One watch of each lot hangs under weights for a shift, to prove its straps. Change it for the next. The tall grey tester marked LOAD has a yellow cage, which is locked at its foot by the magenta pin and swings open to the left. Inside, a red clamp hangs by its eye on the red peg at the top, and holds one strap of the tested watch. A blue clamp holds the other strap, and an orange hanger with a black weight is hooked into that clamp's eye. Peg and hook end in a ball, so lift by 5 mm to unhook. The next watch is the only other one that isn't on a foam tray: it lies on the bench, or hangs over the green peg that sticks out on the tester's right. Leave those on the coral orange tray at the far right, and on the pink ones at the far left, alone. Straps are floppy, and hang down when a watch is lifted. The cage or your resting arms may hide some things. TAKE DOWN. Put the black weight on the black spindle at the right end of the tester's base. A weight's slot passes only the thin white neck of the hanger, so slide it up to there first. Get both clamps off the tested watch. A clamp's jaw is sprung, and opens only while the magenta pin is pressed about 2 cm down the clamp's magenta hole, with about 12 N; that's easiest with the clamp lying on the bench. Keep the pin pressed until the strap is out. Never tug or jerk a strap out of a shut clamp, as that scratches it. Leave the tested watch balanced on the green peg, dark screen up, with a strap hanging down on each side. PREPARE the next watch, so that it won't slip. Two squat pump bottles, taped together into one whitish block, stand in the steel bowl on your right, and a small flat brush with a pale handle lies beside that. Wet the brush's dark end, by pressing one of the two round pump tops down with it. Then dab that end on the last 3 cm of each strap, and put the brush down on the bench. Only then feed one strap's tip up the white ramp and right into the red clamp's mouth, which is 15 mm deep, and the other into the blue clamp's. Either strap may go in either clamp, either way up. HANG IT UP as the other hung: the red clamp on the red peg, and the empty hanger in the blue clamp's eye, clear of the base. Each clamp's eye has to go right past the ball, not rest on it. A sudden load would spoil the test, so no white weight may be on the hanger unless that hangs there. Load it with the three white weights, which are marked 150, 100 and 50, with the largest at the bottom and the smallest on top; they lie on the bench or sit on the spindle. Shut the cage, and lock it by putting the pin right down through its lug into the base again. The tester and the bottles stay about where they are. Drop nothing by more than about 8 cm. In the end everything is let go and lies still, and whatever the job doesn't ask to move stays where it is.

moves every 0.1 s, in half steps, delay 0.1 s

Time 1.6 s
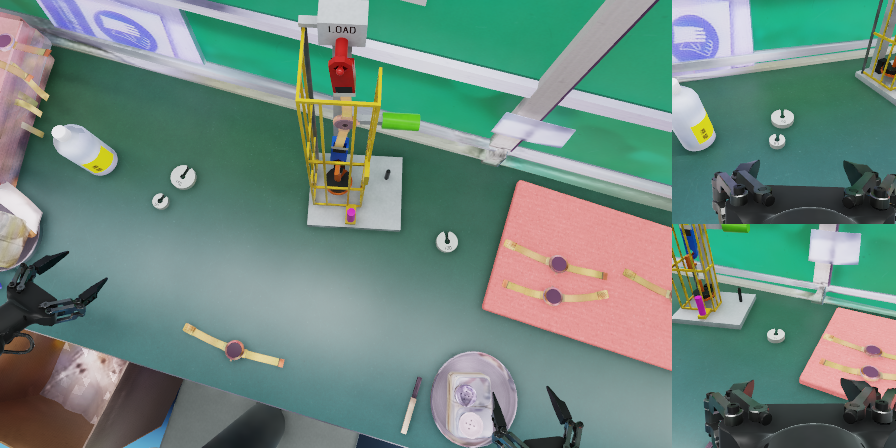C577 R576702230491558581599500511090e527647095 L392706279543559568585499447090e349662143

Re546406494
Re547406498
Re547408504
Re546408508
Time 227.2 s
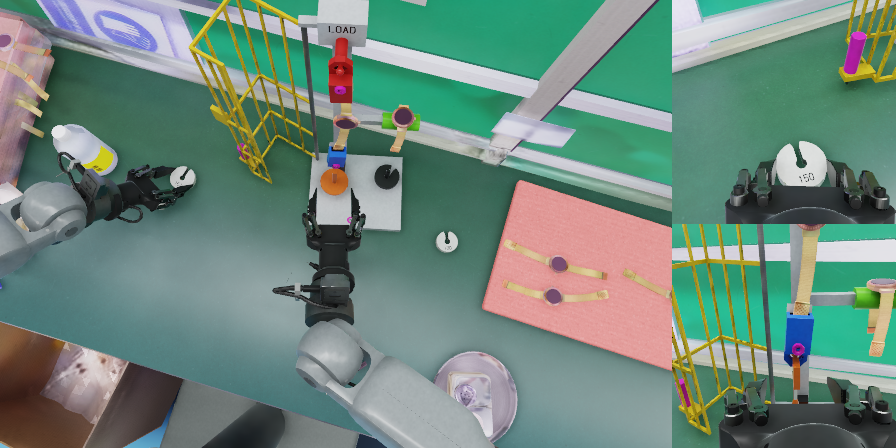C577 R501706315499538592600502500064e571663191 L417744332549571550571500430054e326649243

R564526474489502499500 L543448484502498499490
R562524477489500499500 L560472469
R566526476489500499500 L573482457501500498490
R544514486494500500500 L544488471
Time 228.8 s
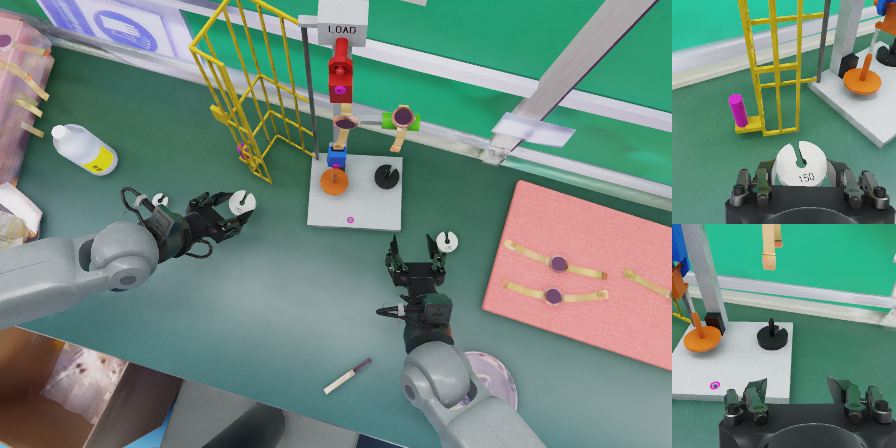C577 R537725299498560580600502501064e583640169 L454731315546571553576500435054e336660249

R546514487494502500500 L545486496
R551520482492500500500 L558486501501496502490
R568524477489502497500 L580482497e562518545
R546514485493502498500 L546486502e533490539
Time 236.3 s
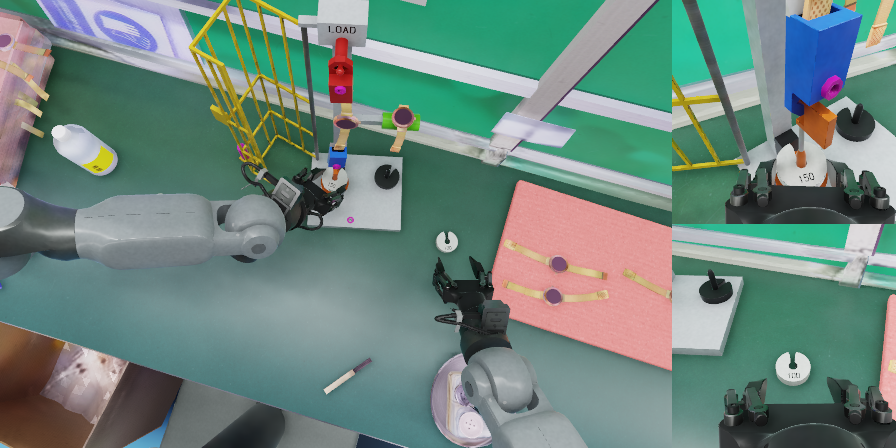C577 R560735290498572570600501502064e584632162 L501733329543570557579501438054e383653280

L499518496
L499514496
L498506499
hold
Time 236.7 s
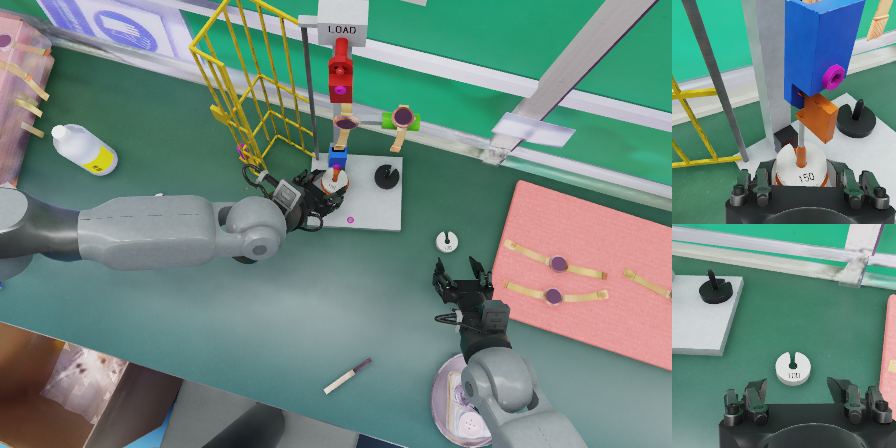C577 R560735290498572570600501502064e584632163 L501735329543570556579501438054e383654280

hold
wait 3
R497514519 L500502500500500500521
R496530540 L500502500500500500521
R492536548 L490486486500500500518
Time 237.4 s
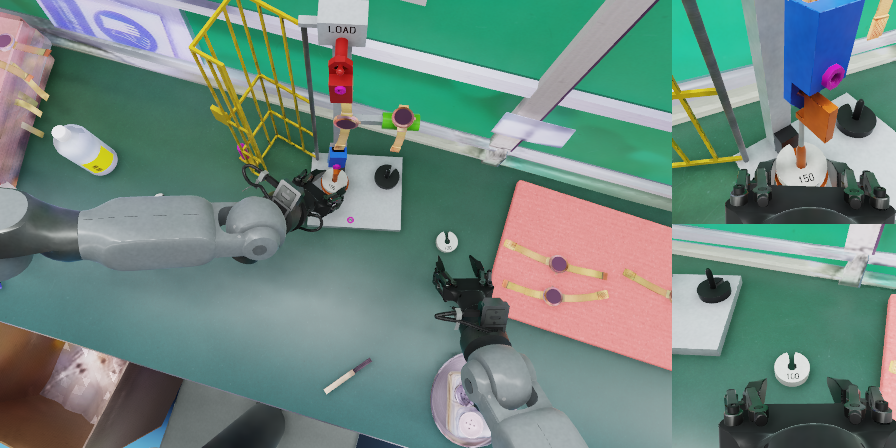C577 R560737292498572570600501502064e584634164 L501735329543570557579501438062e382654280

R491532542 L481470474500500500506
R492528533 L472464460
R495526526 L474464459
R497520519 L479474462
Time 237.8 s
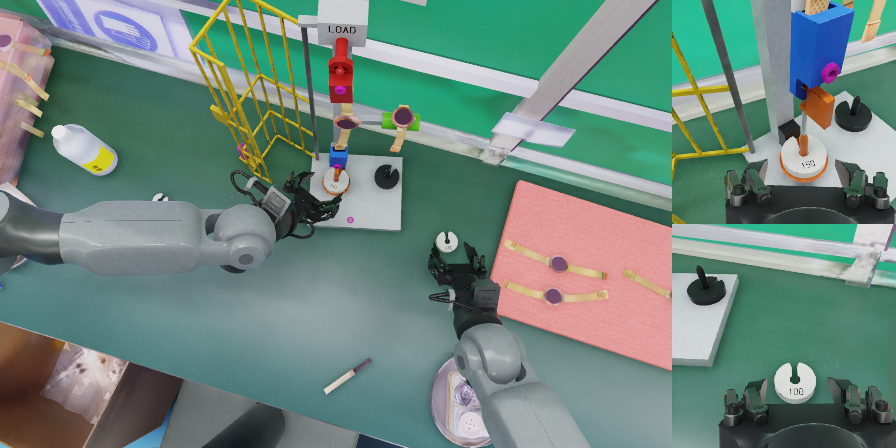C577 R560743299498572570600501502064e583641171 L496730324543570557579502438073e378653279

R497510511 L483480469e470506489
R499504504 L482486474e474508488
L485494475
L488494480
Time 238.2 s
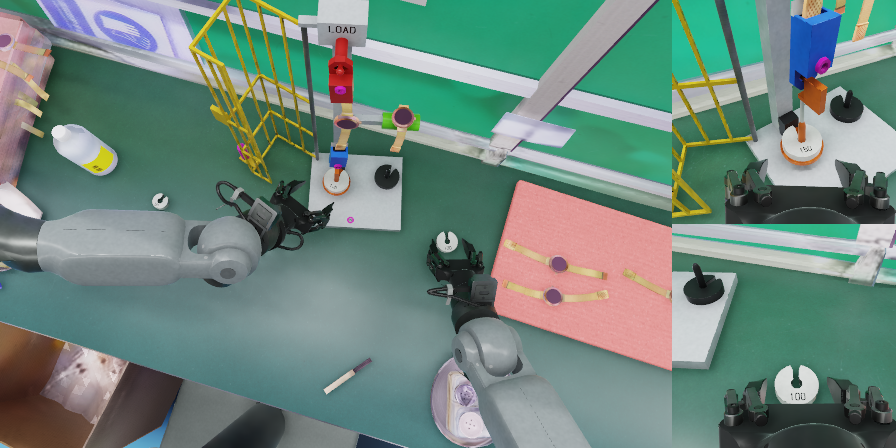C577 R559745301498572570600501502064e582643173 L492726318543570557579501438073e372653278

L489494484
L491496488
L493498489
L493498489
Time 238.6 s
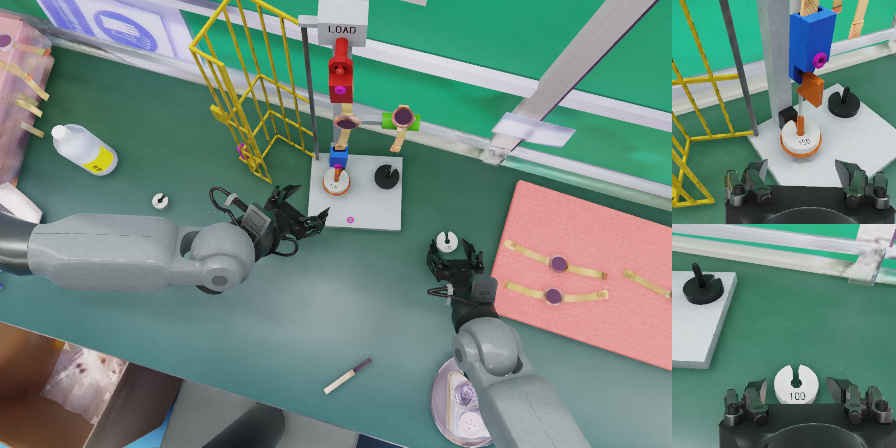C577 R559745301498572570600501502064e582643173 L491725316544570557578501438073e370653277

L493498489
L493500489
L494500491
L494502493
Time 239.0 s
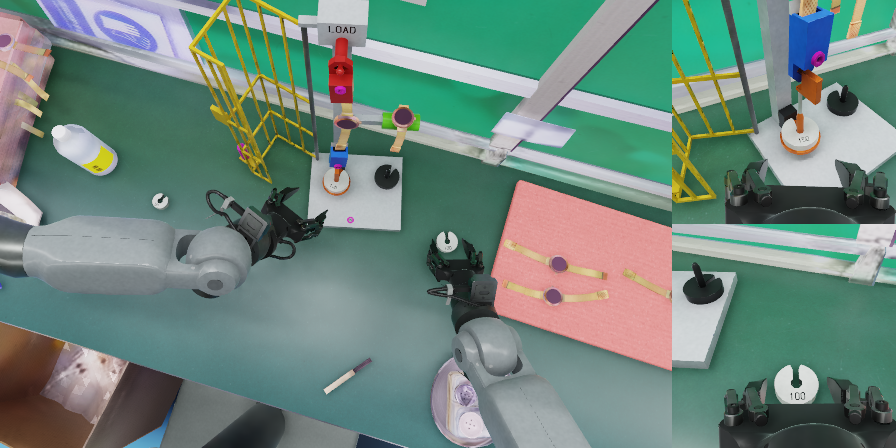C577 R559745301498572570600501502064e582643173 L490724314544570557578501438073e369652277

L497502497
L498502499
L498502499
L498502499
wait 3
R500500500501502502460 L499502498498500501481
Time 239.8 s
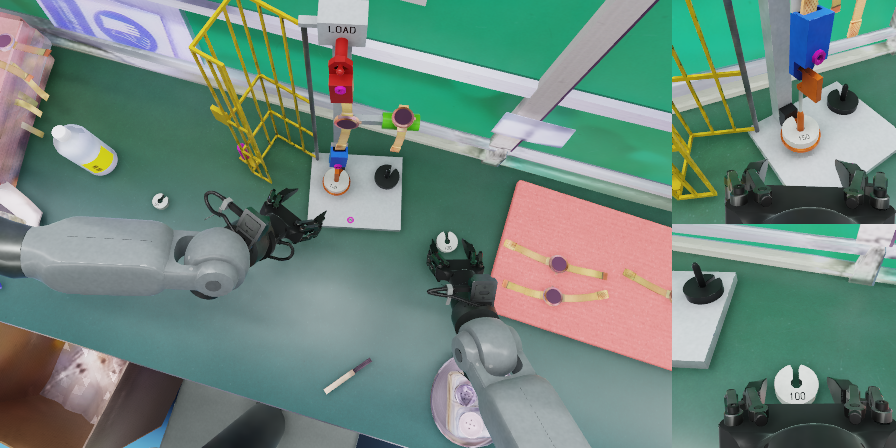C577 R559745301498572570600501502064e582643173 L489724314544570557579501438073e368652277

R500500500501502502460 L499502498500500500481
R500500500500500500460 L501500502500500500486
R500500500500500500460
R500500500500500500460
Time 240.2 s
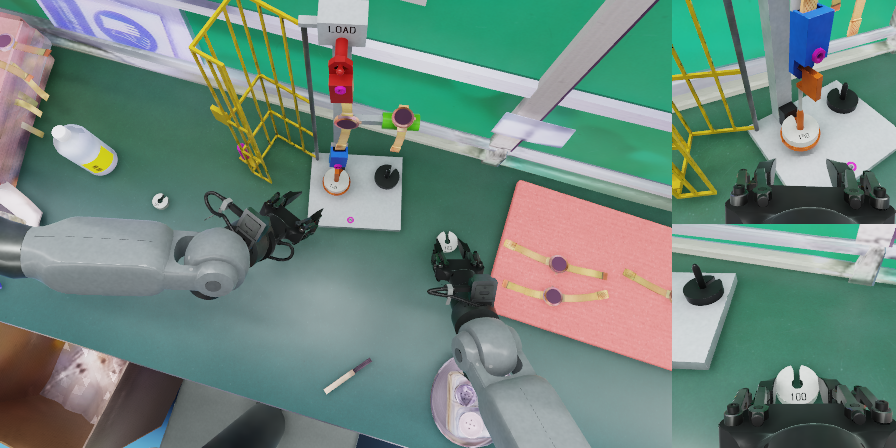C577 R559745301498571570600501501045e582643173 L489725314543570556579501438055e368652276

R500500500500500500460
hold
R490474503 L471504500501500498500
R478448504 L443508497505500496500
R474428509 L424516494506498498500
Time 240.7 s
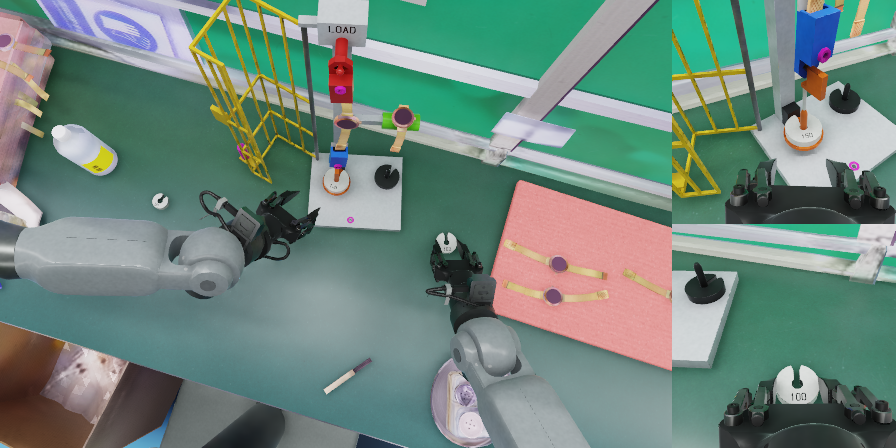C577 R558744300498572569600501501045e582642172 L485725315544569557579501438055e365652275

R487448512 L459512486
R471468514502502499490 L459508488501500498500e457506472
R448478514 L446506492e442504464
R417472523502500501490 L426516493501498498500
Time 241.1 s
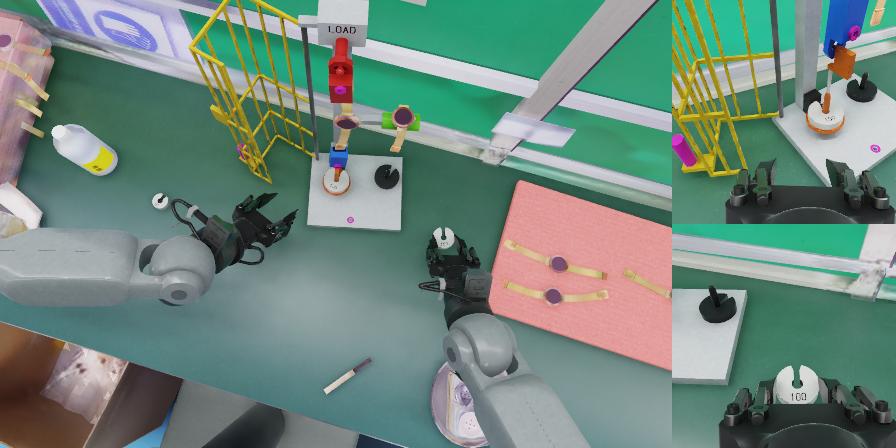C577 R554736301500573569600500499045e583641172 L474727313545567559579502439055e354651270

R441480518 L457506495
R443480518503500503490 L458508491503500497500
R441478518 L445508490505500496500
R419474522502500501490 L425518489504498499500
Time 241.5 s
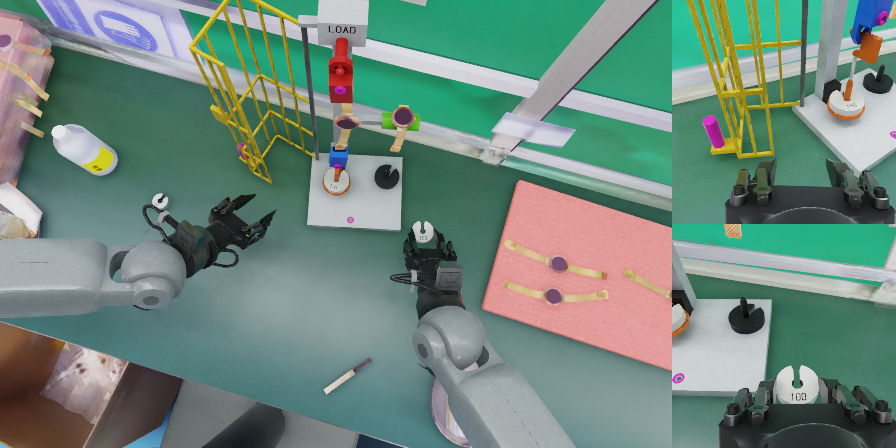C577 R543733304501572569600501498045e581645177 L463728313546564562580501440055e344650264

R440480516 L456510491
R442480516 L456510491501500498500e466496466
R439478519500502500490 L446508492503500495500e455492456
R419472524 L426516493503496497500
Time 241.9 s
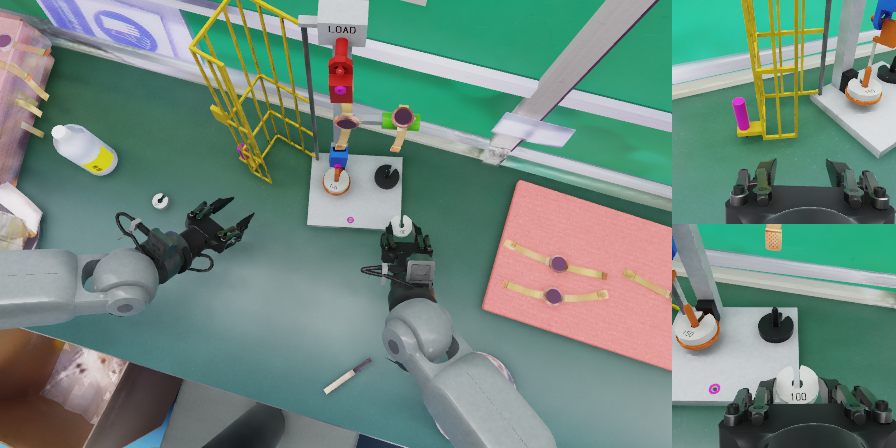C577 R532731306502572569600500496045e579649182 L452730312547562563580501440055e335647257

R439478519 L457506495
R443480518502500501490 L457510493
R440478516 L446508492503500497500
R415472521503500503490e475520559 L424516494505498496500
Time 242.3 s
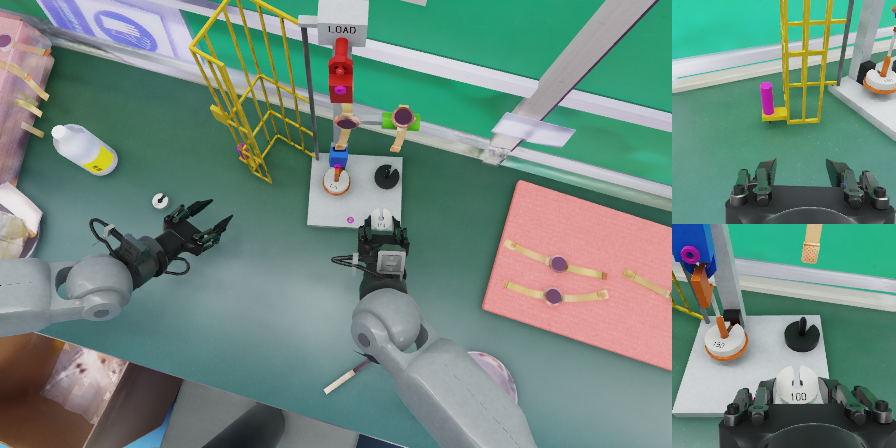C577 R521728309504573569600500495045e576655190 L441731312547559565581501441055e328643250

R440478516e485508543 L454514492
R443480518 L451514495502498499500
R439480519500502500490 L443508495
R421478523 L419518493504498499500
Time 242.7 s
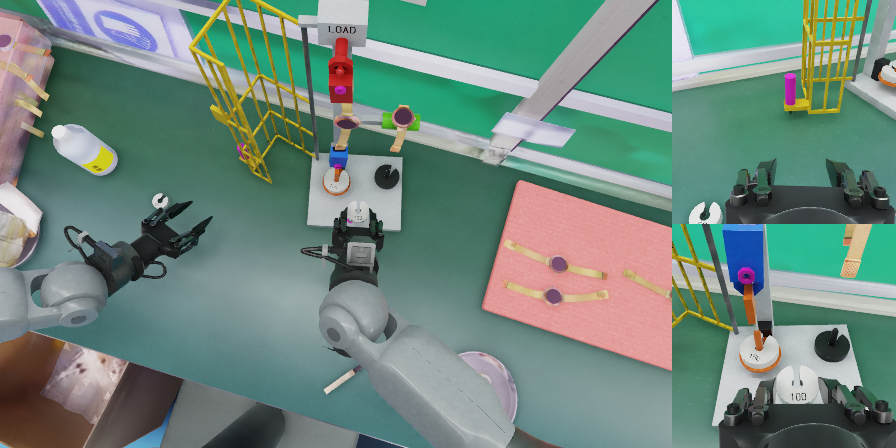C577 R509724312504572569600501493045e571658198 L430733311548556567581500442055e323639244

R445482517 L453510496e482490472
R473488530 L453516494e484492473
R493492543 L443508497503498497500
R495490549 L425512500506496498500
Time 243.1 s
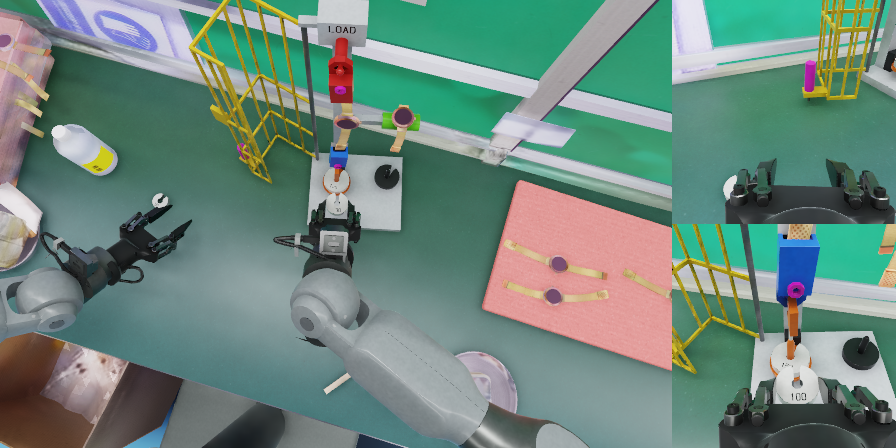C577 R500723316503573569600501494045e566661206 L419735310549554569582500442055e318635238

R495490535e491488529 L453514494
R496492518e499486519 L462512496
R498494507 L464506497502500499500
R499496502 L462508496
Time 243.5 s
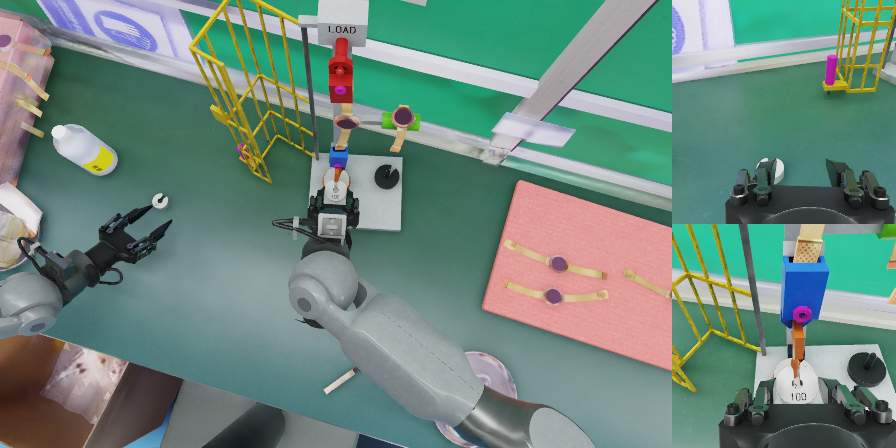C577 R500722322503572569600501494045e565660210 L410737310549552570582500443055e316632235

L471510493502500499500
R501496502 L476506496
R501496502 L479506498
L483504498
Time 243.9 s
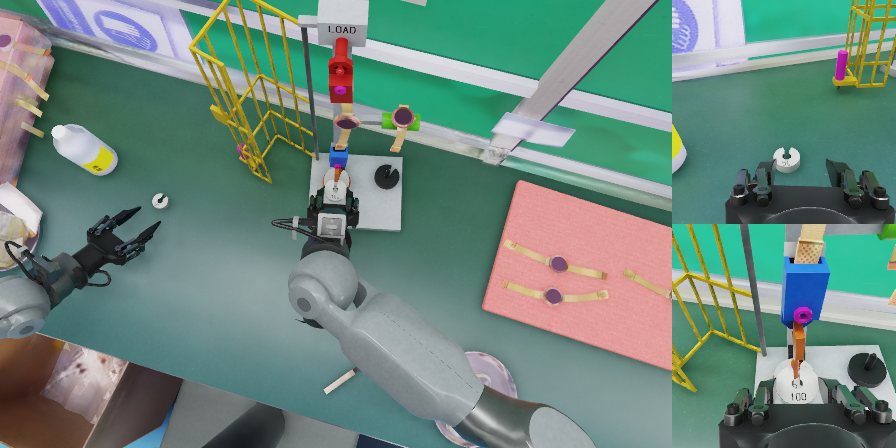C577 R500722322503572569600501494045e565660210 L404738309549551571582501443055e315630233

L487504497501498498500
L489504497
Re504490507 L488506495
Re502488508 L487504497
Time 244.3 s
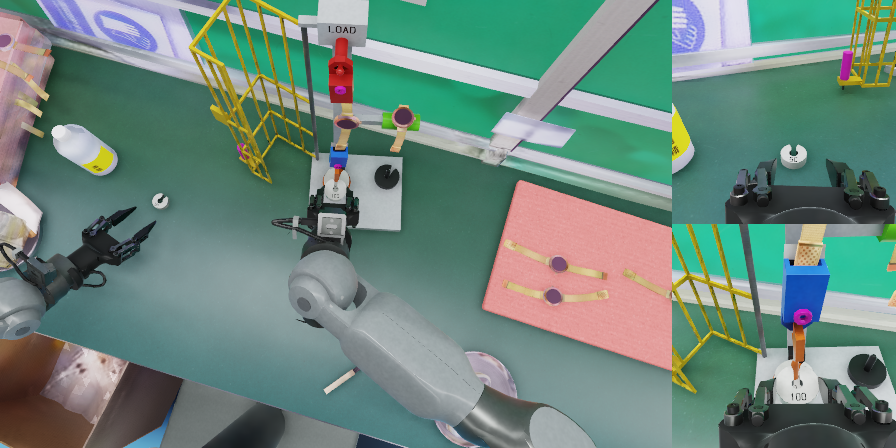C577 R500722322503572569600501494045e565660210 L401738309549549572583501444055e315629232

L489504497
L493504498
L498502499
L499502498
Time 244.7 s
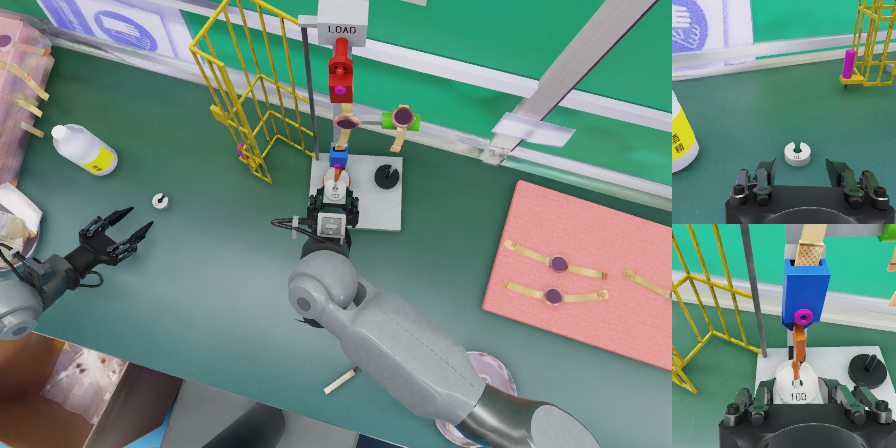C577 R499721322503572569600501494045e565659211 L400738309549549572583501444055e315629232

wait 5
R499500504
R500500508
R501502512
R498502509
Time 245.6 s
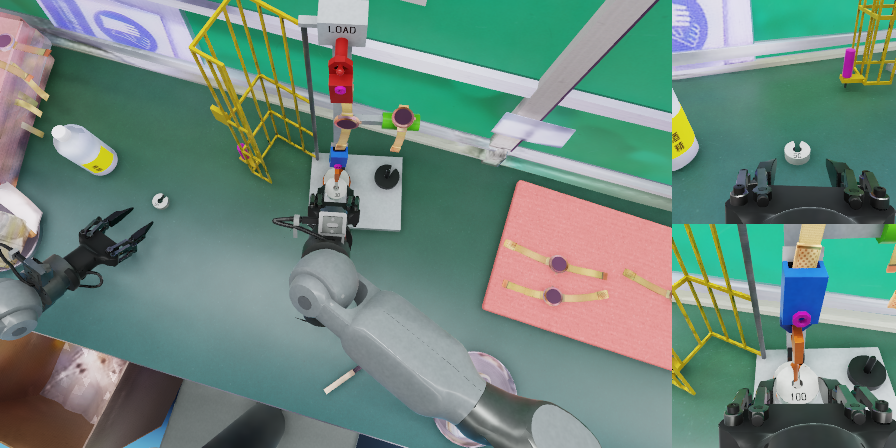C577 R500721323503572569600501494045e565658211 L400738309549550572583501444055e315629232

R498500509
R497500511
R497500513
R498500509
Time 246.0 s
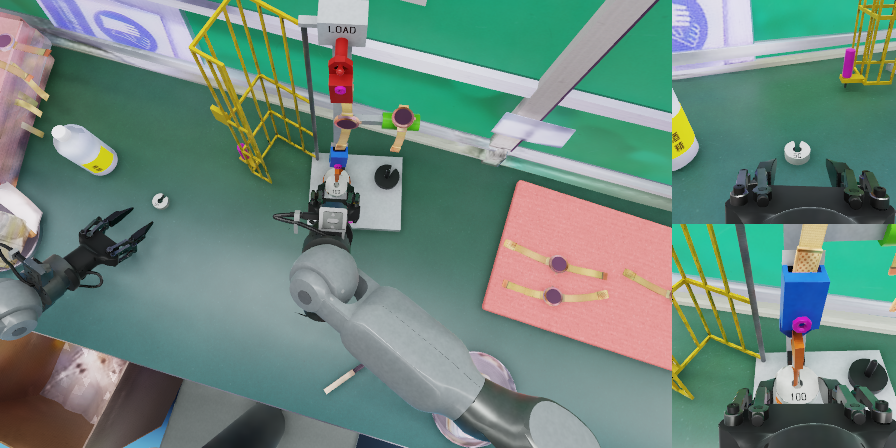C577 R500722324503572569600501494045e565658212 L400738309549550572583501444055e315629232

R498500509
R499500511
R499498513
R499498511
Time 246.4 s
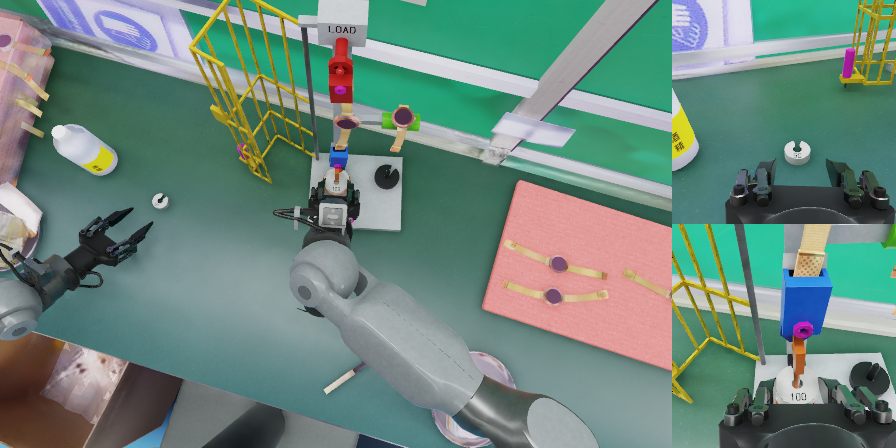C577 R500722326503572569600501494045e564658213 L400738309549550572583501444055e315629232

R499498511
R497498511e497490513
R497498513e498488515
R499498511
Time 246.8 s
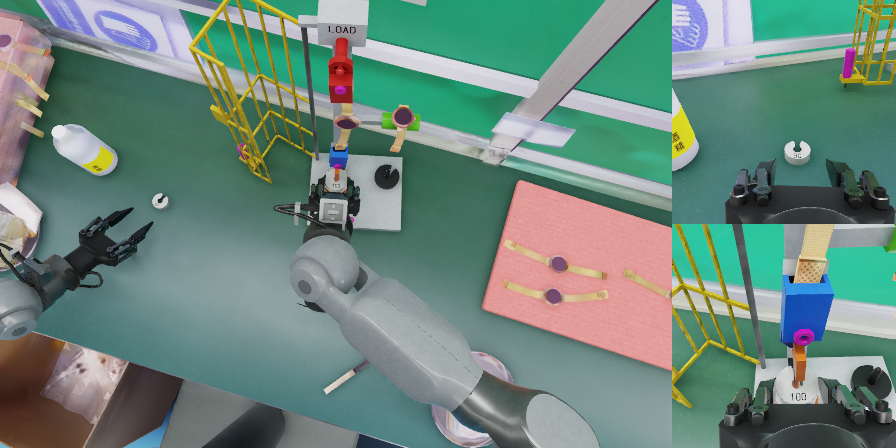C577 R500722328503572569600501494045e564658215 L400738309549550572583501444055e315629232

R499500511
R499500511
R499500511
R498500509
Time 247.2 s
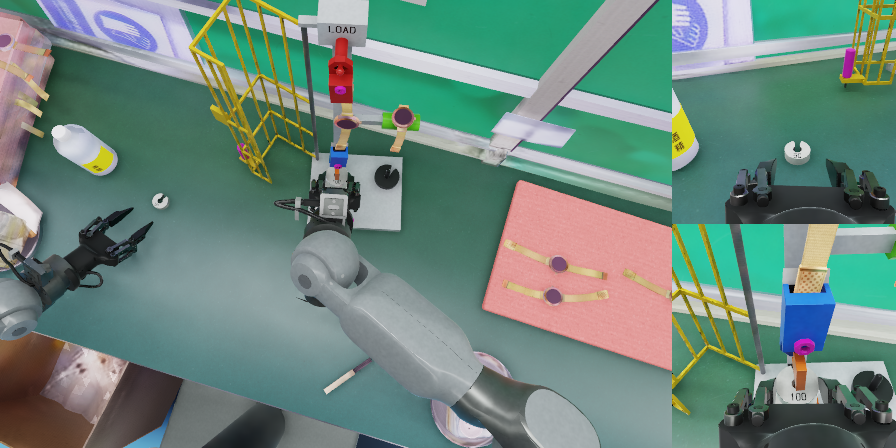C577 R500722330503572569600501494045e563657216 L400738309549550572583501444055e315629232

R498500509
R497500511
R497500513
R498500509
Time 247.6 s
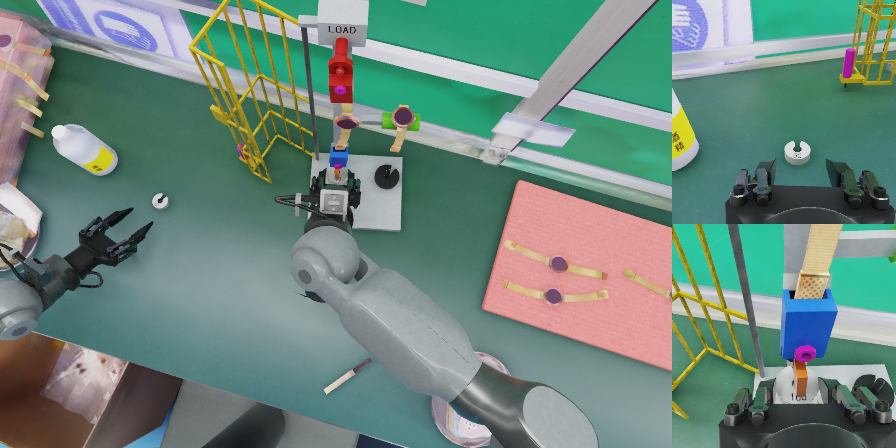C577 R500722331503572569600501494045e563657217 L400738309549550572583501444055e315629232

R499504504
R498508501
R498512501
R496510499e498496507
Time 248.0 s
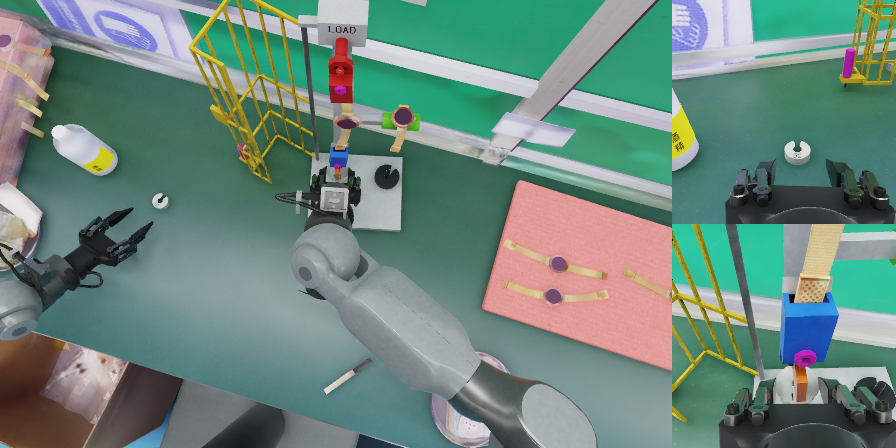C577 R500722332503572569600501494045e562657217 L400738309549550572583501444055e315629232

R498510499e500494506
R498508501
R500510500
R500512500
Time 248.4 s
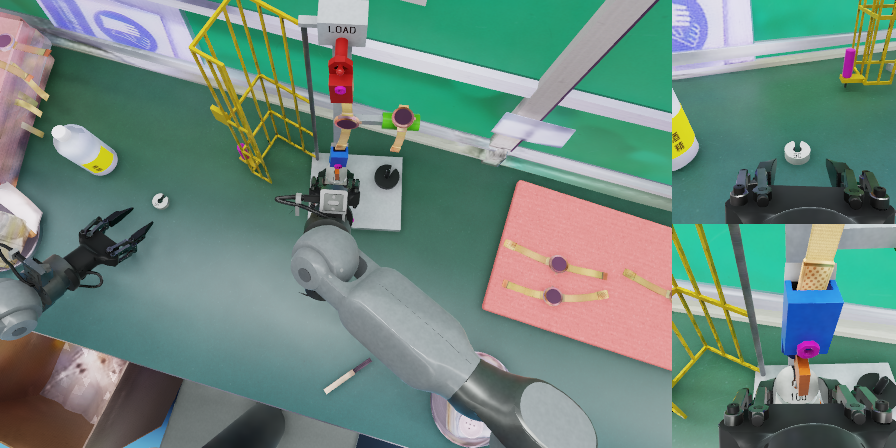C577 R500724332503572569600502494045e562656218 L400738309549550572583501444055e315629232

R498512499
R498512499
R498512499
R498514499
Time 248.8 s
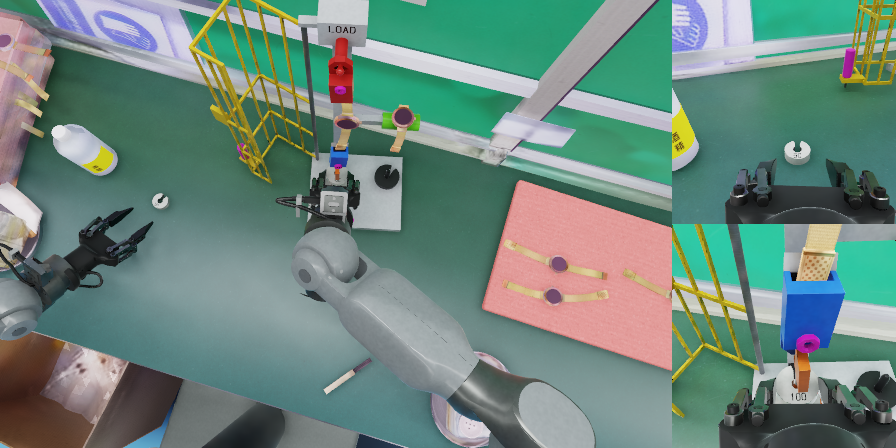C577 R500725332503572569600501494045e562657218 L400738309549550572583501444055e315629232

R498512499
R498512499
R498514499
R498516499
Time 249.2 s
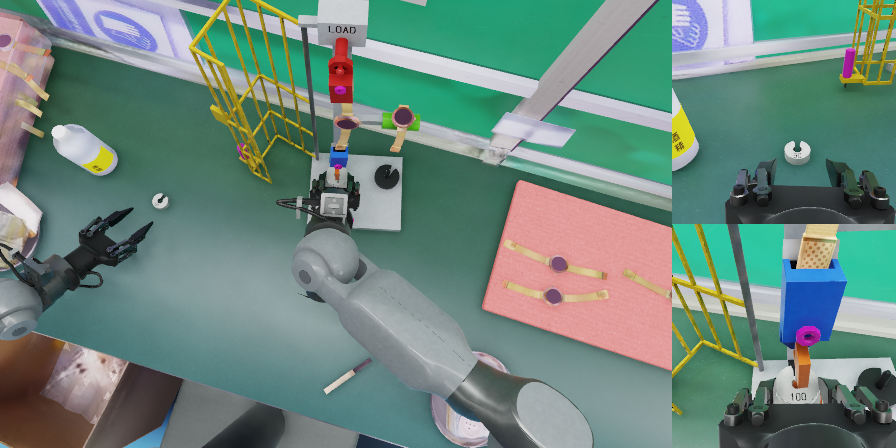C577 R500727332503572569600501494045e562657218 L400738309549550572583501444055e315629232

R498512499
R498510499
R498512499
R498516499
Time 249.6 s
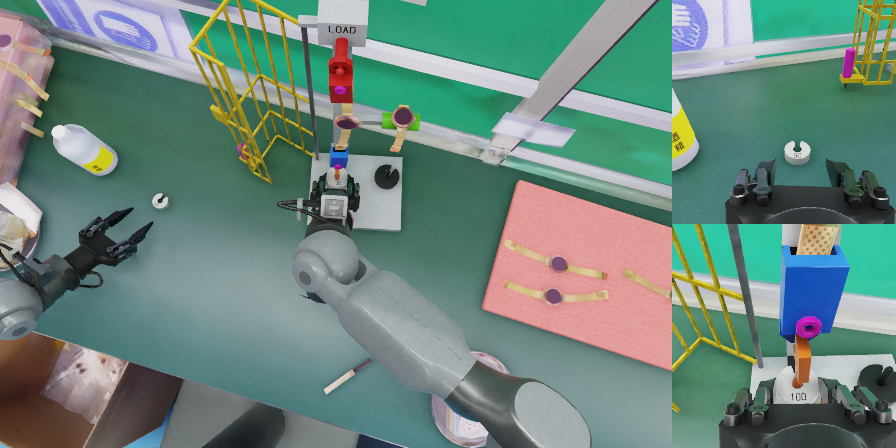C577 R500729331503572570600501494045e562658217 L400738309549550572583501444055e315629232

R498512499
R498508499
R496504501
R498502501
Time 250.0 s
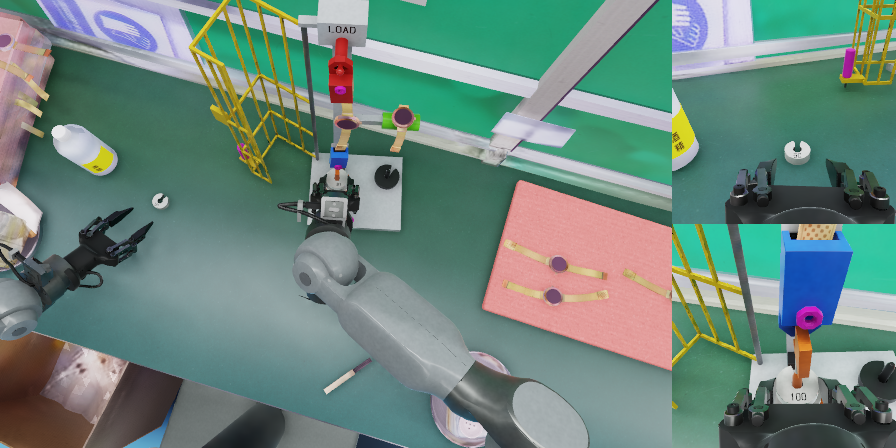C577 R500731331503572569600501494045e562658217 L400738309549550572583501444055e315629232

R498502499
hold
R498502501502500499521 L513514524
R498500501502500499521 L525530545
R498502499500500500518 L523522548
R499486482500500500506 L518520545
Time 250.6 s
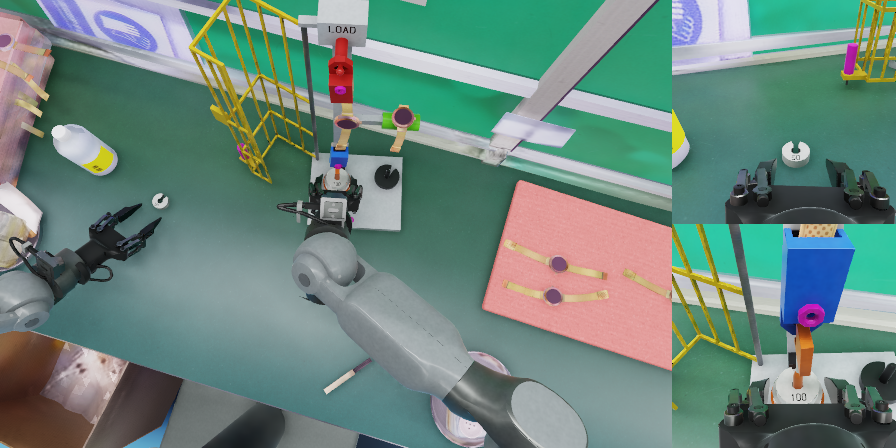C577 R500731331503571570600501494061e562659217 L403742313549550572583500444055e317633235

R497470468 L521524546
R498464453 L517514533
R501466452 L502500516
R503474458 L495498505
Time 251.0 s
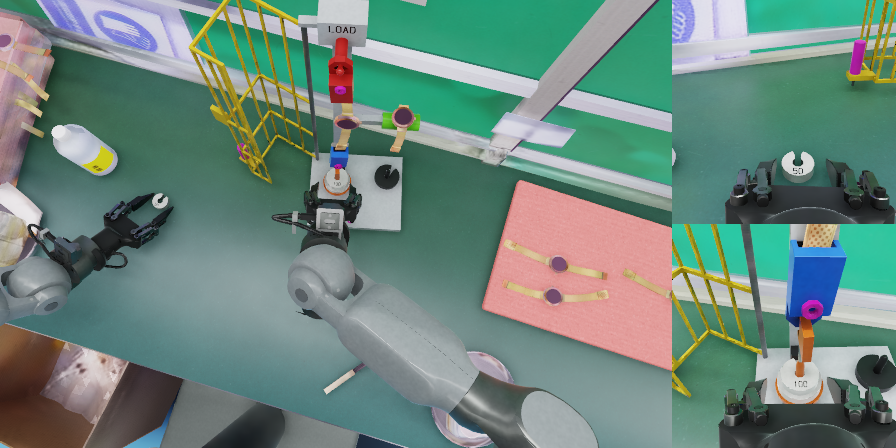C577 R499727326503571570600501494064e564658215 L407746319549550572583500444055e320639239

R503482466 L499498504
R504488470 L499498504
R503490474 L499498504
R502492479 L499498502
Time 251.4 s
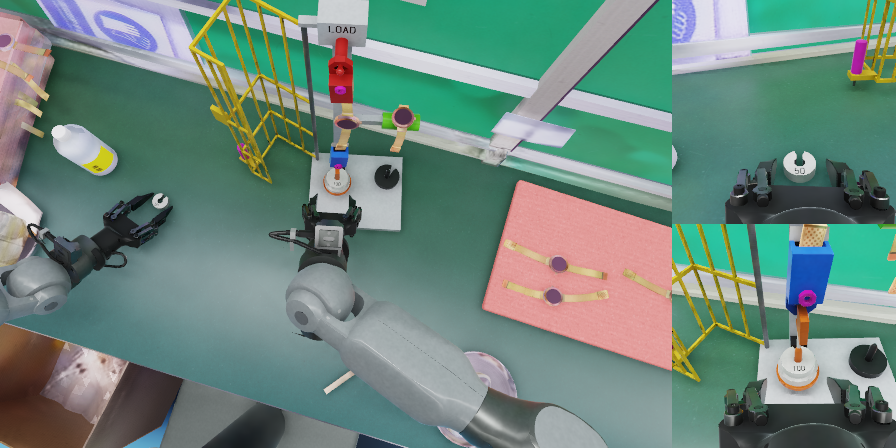C577 R499723318503571570600501494064e567656211 L406746320549550572583500444055e320639239

R504494482
R502496485
R505496488
R503496489
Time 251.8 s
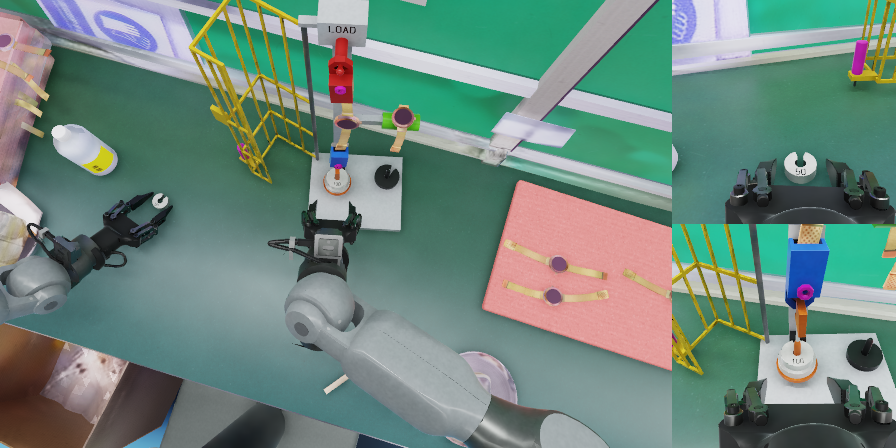C577 R498721314503571570600501494064e568656209 L406746320549550572583501444055e320639239

R503496489
R503496489
R504498491
R505500495
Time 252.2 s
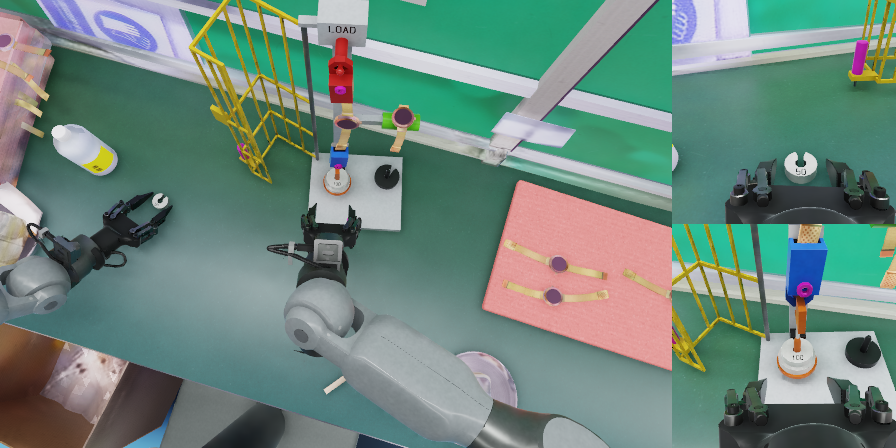C577 R498721312503571570600501494064e569656208 L406746320548550572583501444055e320639239

hold
hold
hold
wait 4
L500500500500502500460
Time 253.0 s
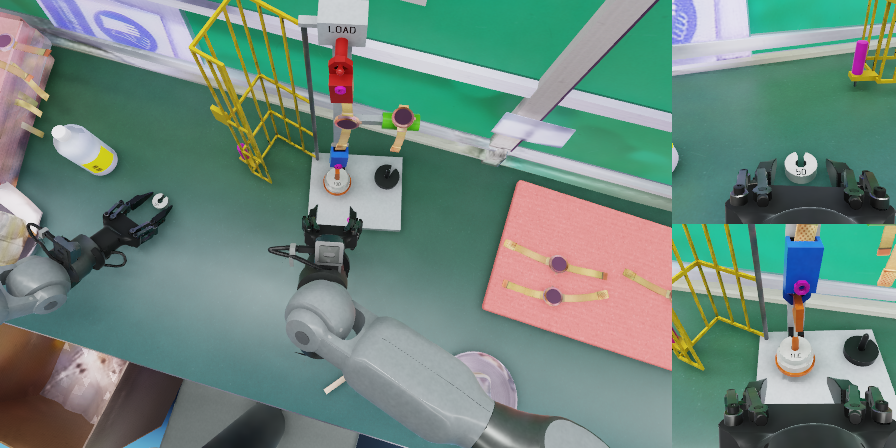C577 R499721312503571570600501494064e569656207 L406746320548550572583501444055e320639239

L500500500500502500460
L499500502501500502460
L500500500501500502468
L502500499500500500467
